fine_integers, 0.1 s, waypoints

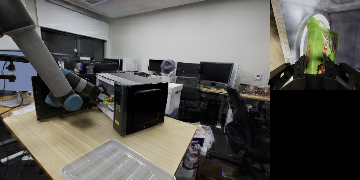R 669 48 114, 77 -34 -54, 49 -21 84, 36. Camera 150 -577 371, 77 59 -23, 62 -78 6
66895,4811,11389,18520,12122,6643,3606

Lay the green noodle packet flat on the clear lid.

62626,4374,11879,17757,13620,7464,0
